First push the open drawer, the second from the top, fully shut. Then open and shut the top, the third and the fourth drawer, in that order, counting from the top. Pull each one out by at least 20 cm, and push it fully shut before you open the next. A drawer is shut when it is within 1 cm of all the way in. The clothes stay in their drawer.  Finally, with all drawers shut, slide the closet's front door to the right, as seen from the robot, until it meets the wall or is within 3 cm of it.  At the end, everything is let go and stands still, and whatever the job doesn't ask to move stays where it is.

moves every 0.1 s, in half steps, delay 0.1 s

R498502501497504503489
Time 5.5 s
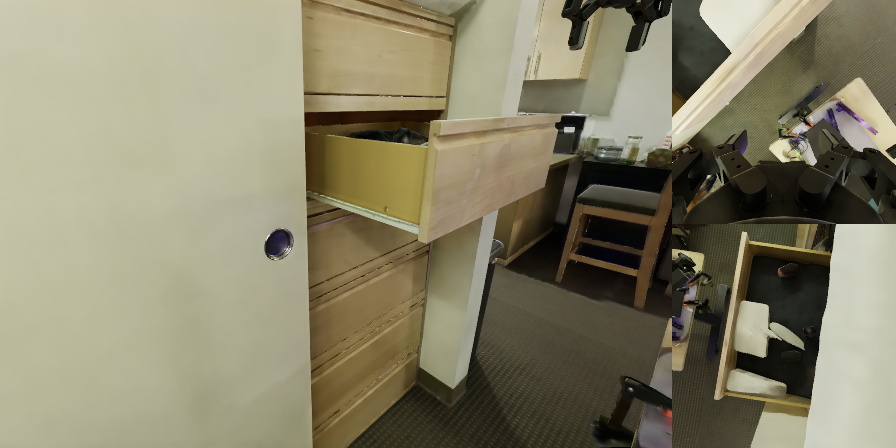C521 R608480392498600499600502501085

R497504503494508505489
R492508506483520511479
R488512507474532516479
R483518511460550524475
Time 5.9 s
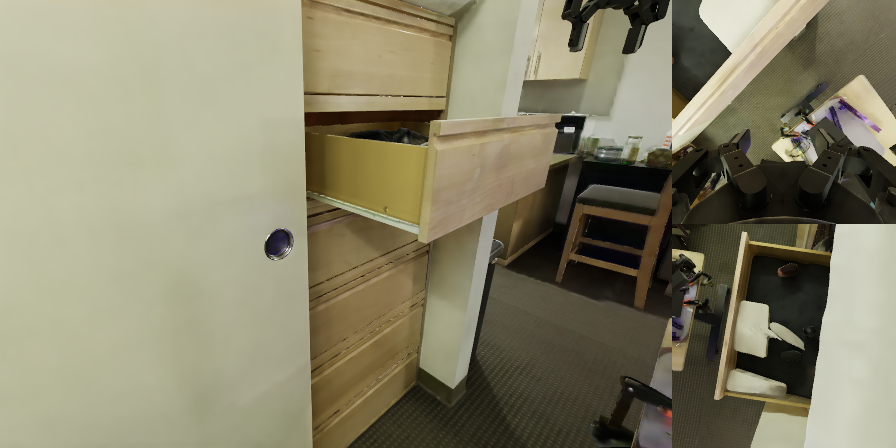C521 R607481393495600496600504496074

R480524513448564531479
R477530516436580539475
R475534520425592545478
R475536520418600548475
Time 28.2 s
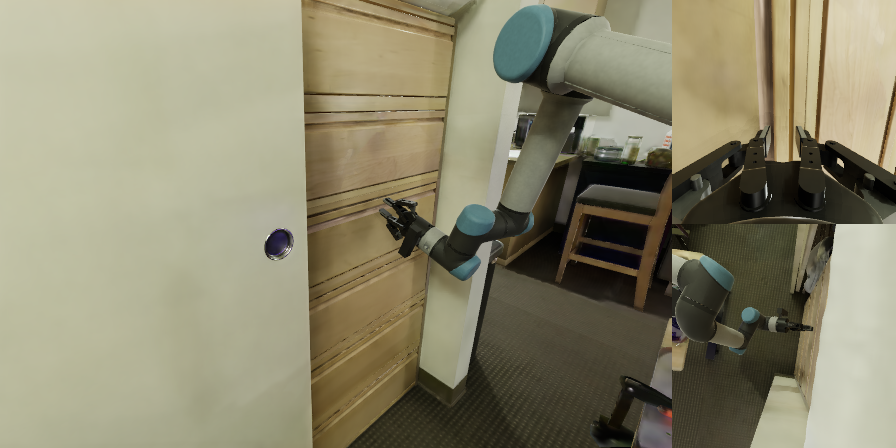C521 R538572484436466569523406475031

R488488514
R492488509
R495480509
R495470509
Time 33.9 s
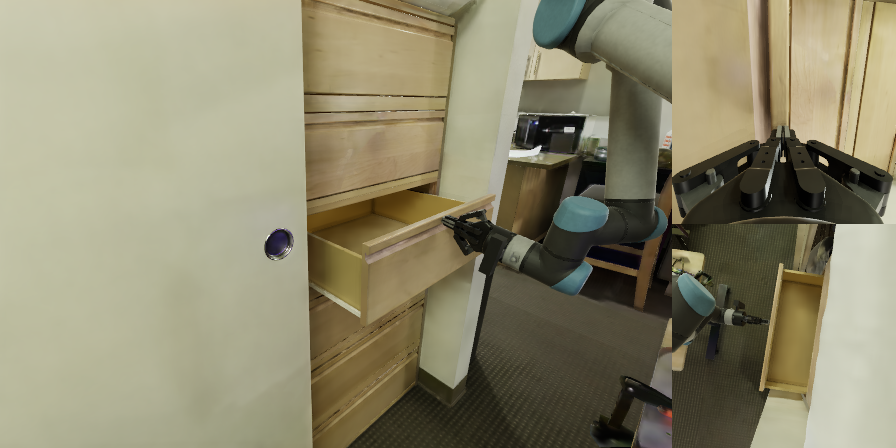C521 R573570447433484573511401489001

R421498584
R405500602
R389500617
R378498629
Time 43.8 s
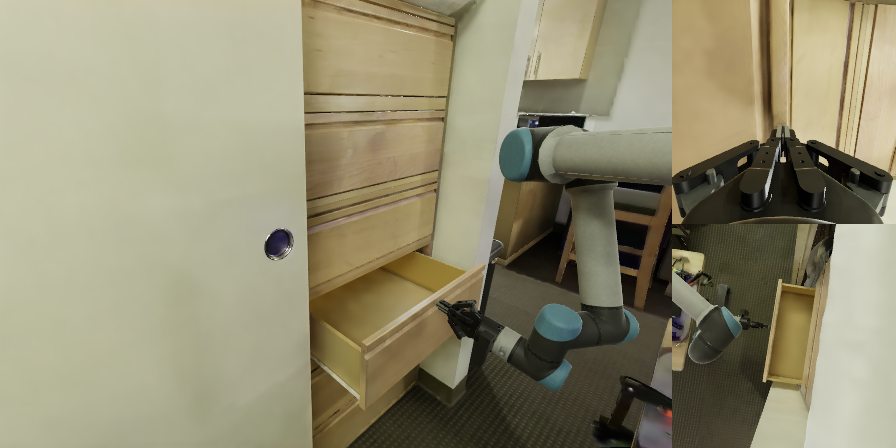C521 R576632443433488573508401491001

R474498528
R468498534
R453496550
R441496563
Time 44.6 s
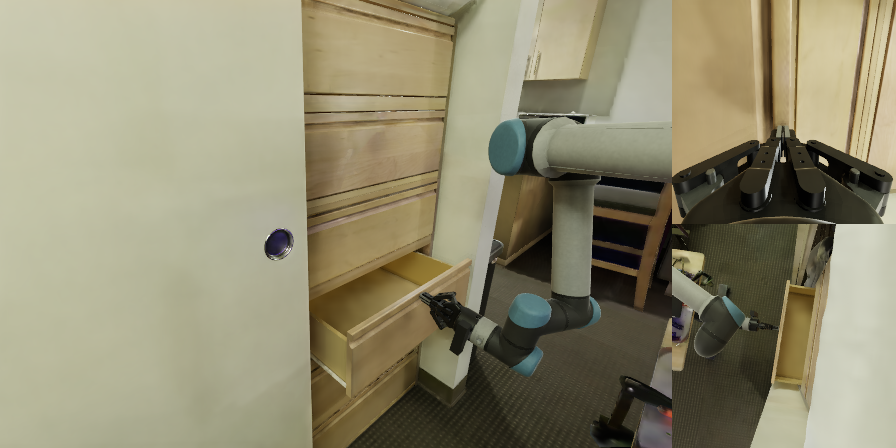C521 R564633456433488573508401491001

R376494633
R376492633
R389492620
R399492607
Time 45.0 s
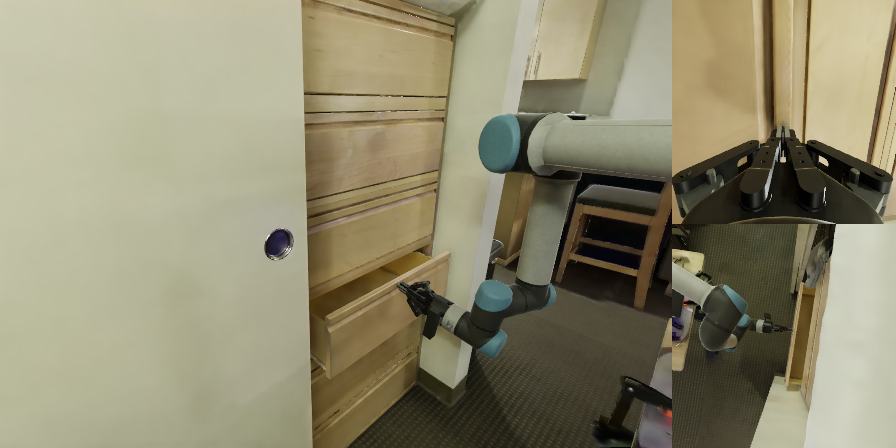C521 R550633472433488573508401491001

R418492586
R433492570
R450494550
R463494537
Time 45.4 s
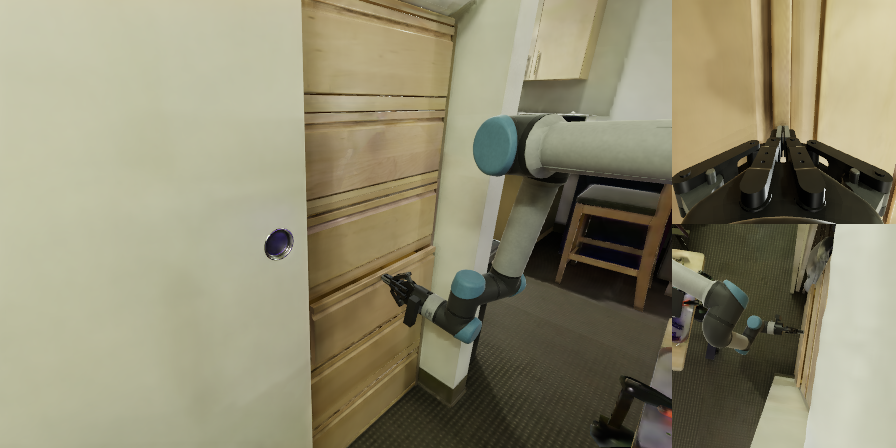C521 R541633482433488573508401491001

R475496523
R483496514
R489496506
R493496503
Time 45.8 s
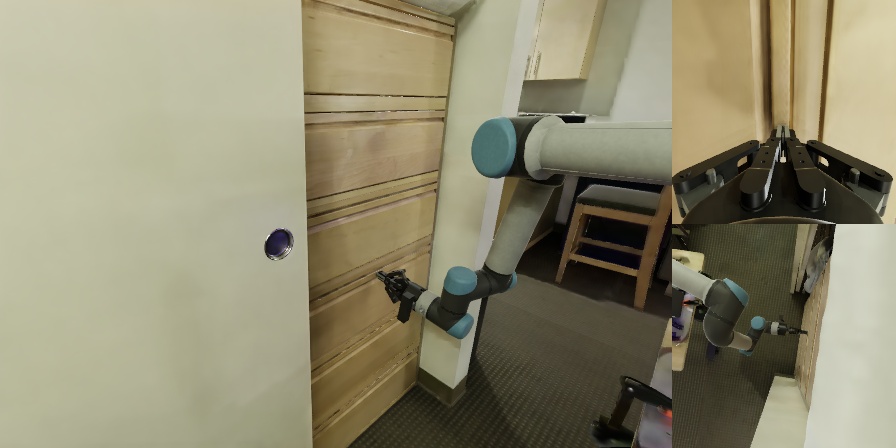C521 R538633484433488573508401491001

R499496496
R506494488
R521488465500500500540
R533480445500500500540
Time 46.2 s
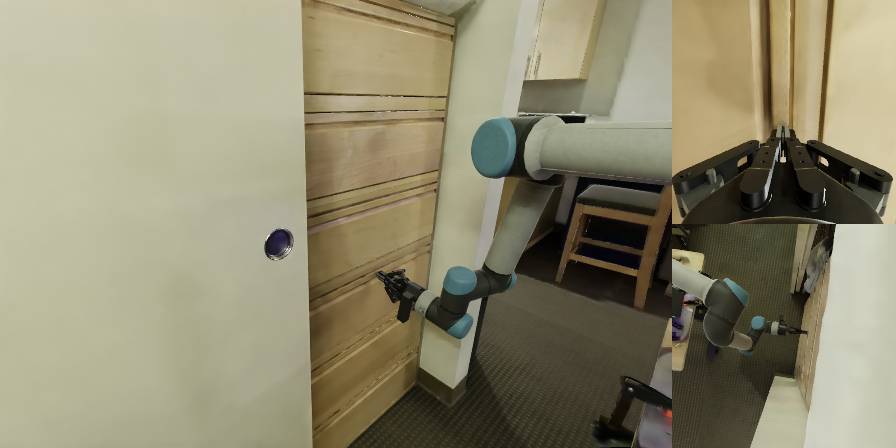C521 R538632484433488573508401491001

R541462411501500502540
R544448382501500502540
R533424350504500505540
R522404326505500506539
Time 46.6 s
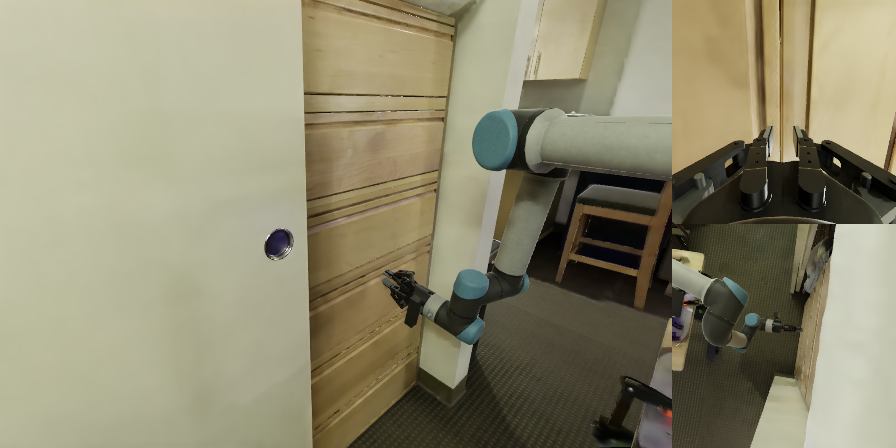C521 R543629474433488573508401491032

R498384309506500508524
R480372300509500508523
R461364298510500510517
R446358299512500511505
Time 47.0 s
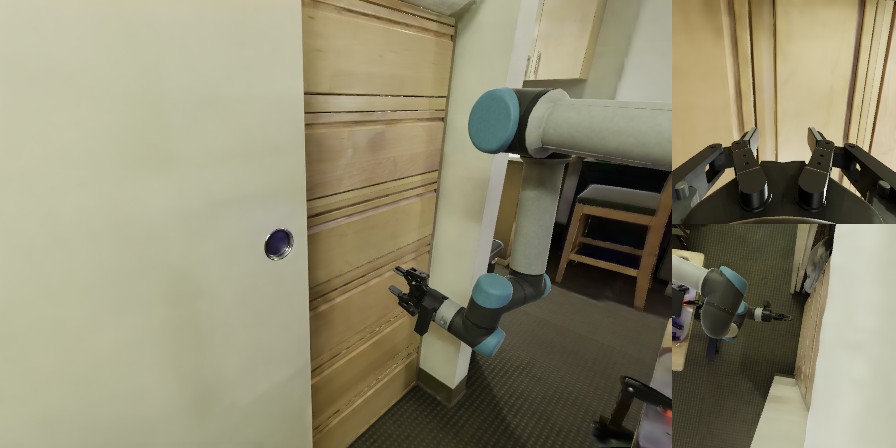C521 R543615450433483573511401488064

R432356303512500511500
R421354307513500513500
R411354313512500511500
R402354317512500511500
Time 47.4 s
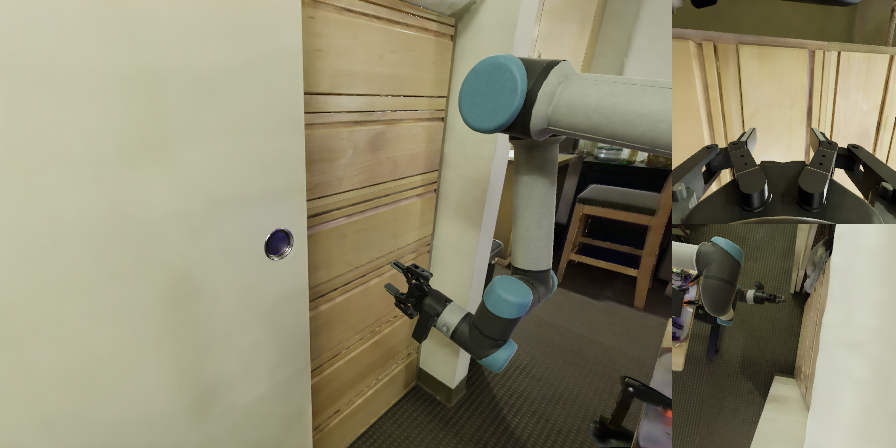C521 R534598426434476572516403482064

R391356320512500511500
R385356325510500510500
R375356331510500510500
R367358335509500508500
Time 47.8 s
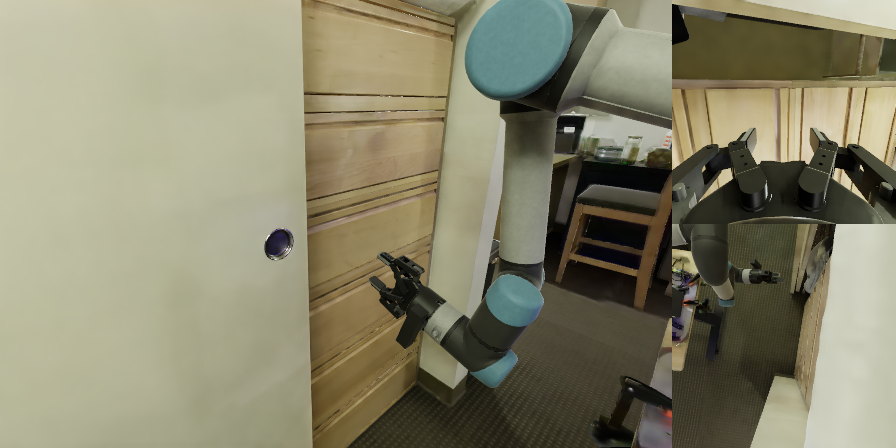C521 R521581406436470570520405478064

R360362345506500508500
R354366353505500506500
R359378372
R363390387
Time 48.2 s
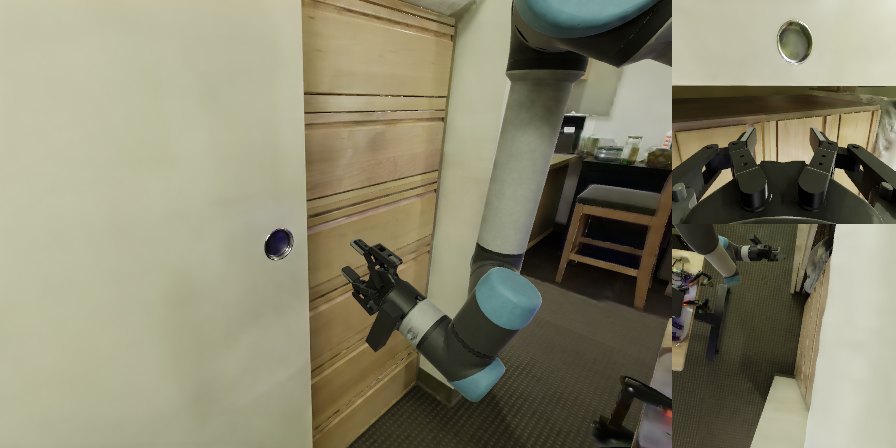C521 R506567390436467570522406475064

R379408410
R392424430
R416442450
R436456465
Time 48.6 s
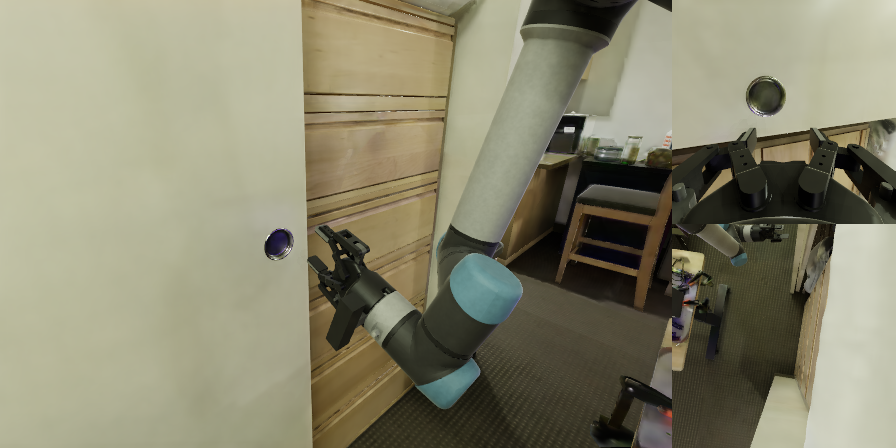C521 R491556379437466569523406475064

R458470477
R476482486
R487488493
R493492495
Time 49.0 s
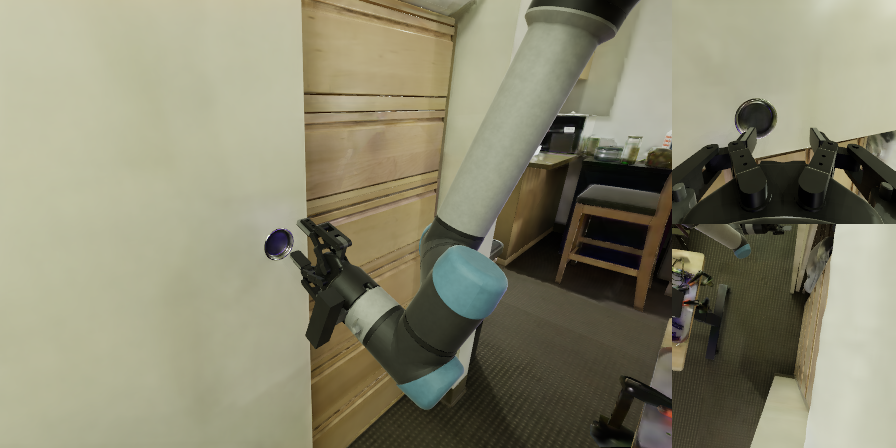C521 R485553375437466569523406475064

R496494498
R497494497
R499494498
R499496498
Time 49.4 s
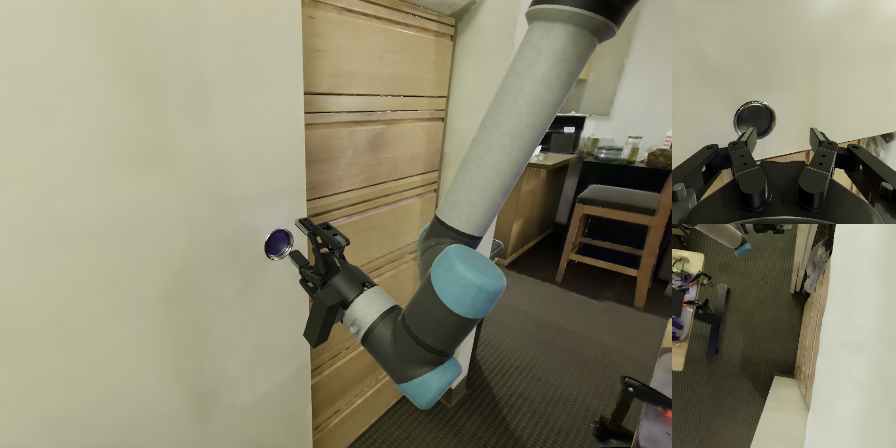C521 R485552375437466569523406475064

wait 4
R497502503
R494500505
R484500513
R475502520
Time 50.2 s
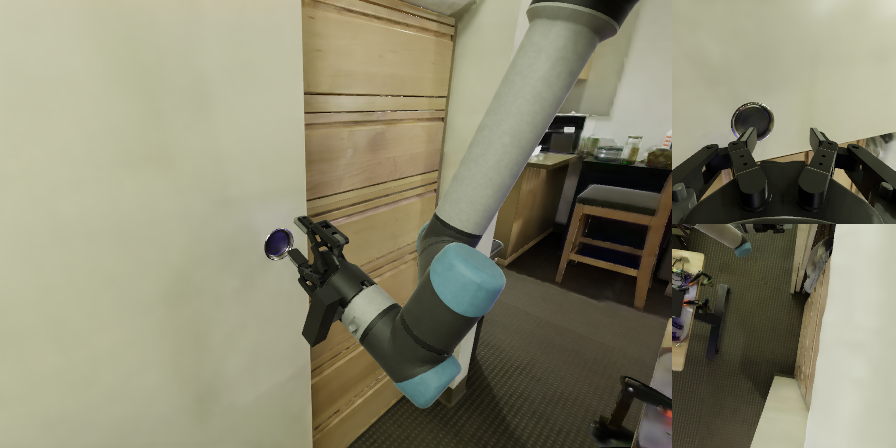C521 R484551375437465569523406475064

R472502525
R471504528
R474506528
R478508530
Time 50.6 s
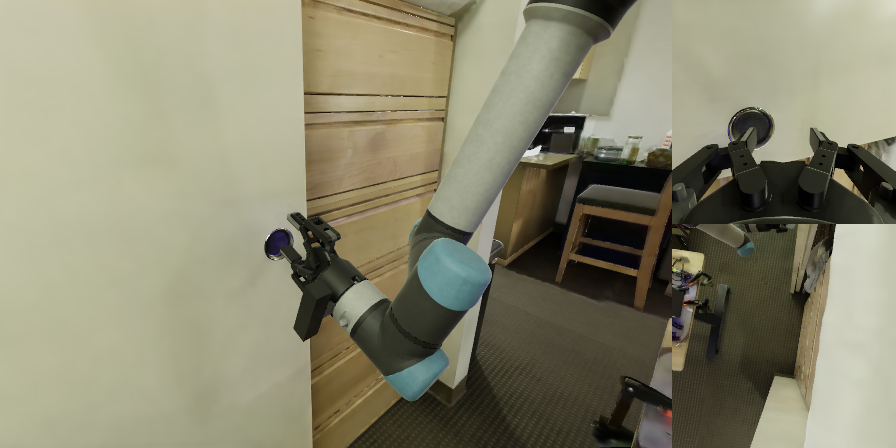C521 R480551378437465569524406474064

R490508529
R500510528
R510510528
R516510526
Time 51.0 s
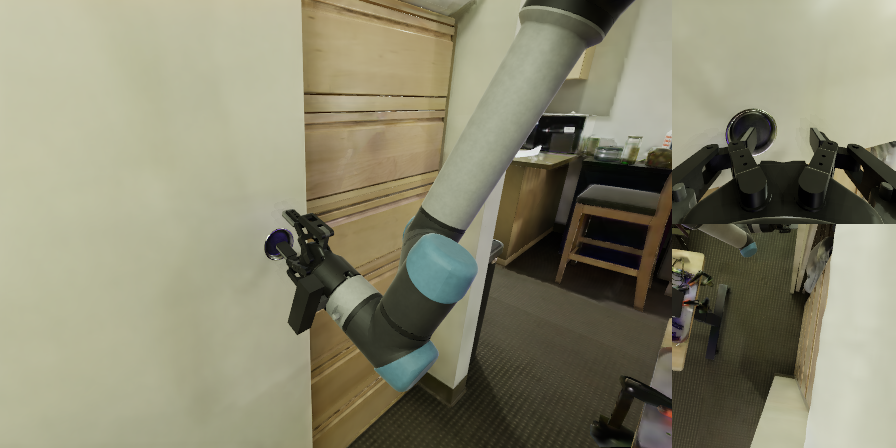C521 R479550381437465569524406474064

R520510525
R522508524
R527506527
R534504532
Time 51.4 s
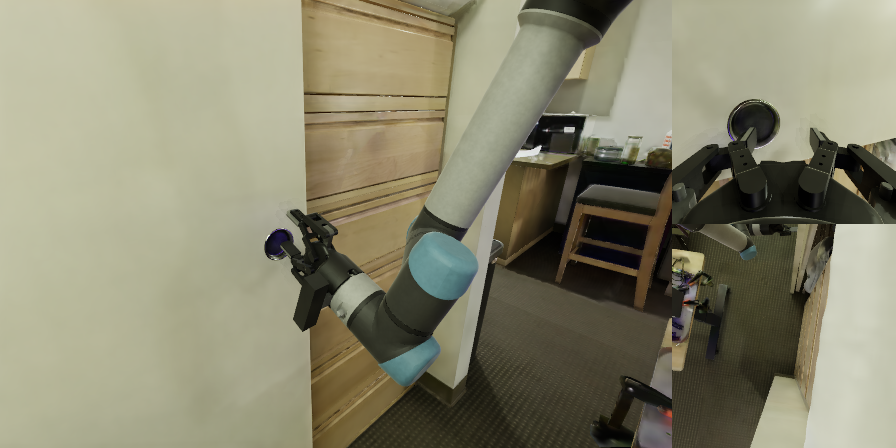C521 R481551383437465569523406475064

R550504547
R565504561
R585504580
R603504597
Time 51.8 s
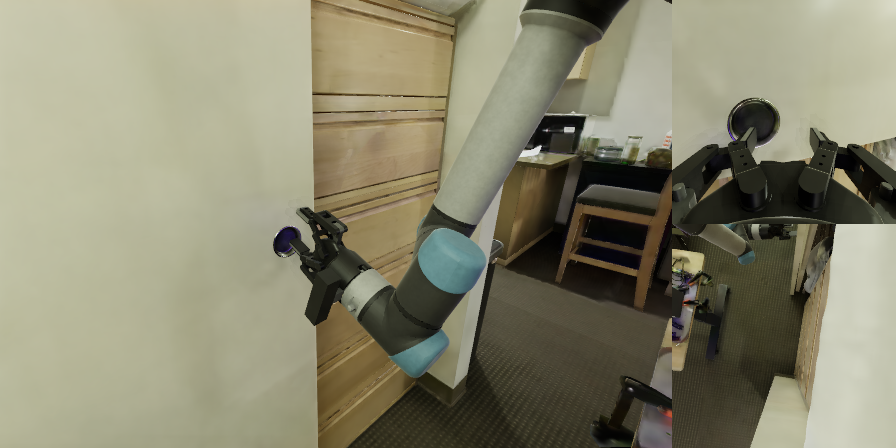C521 R486551388436465569524406475064

R625504617
R643502634
R659502647
R668502655
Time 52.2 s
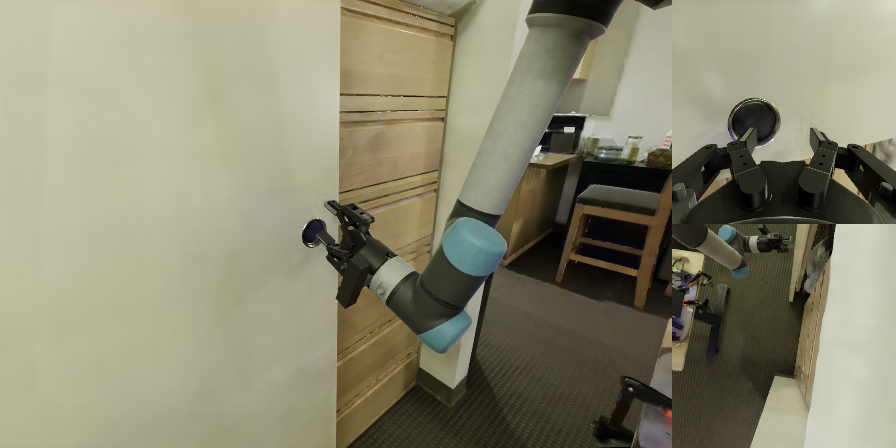C521 R500551401436465568524406475064

R674502658
R675502660
R678502660
R676500658
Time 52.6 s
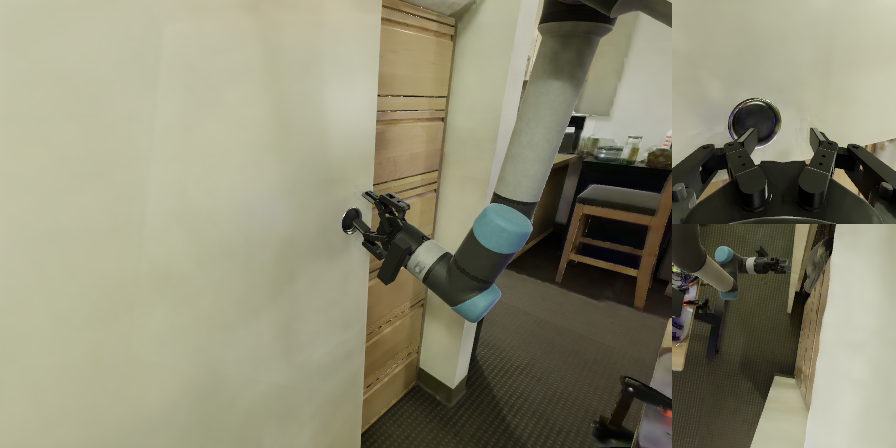C521 R520552419436465569524406475064

R676500658
R676500658
R678500657
R678500657
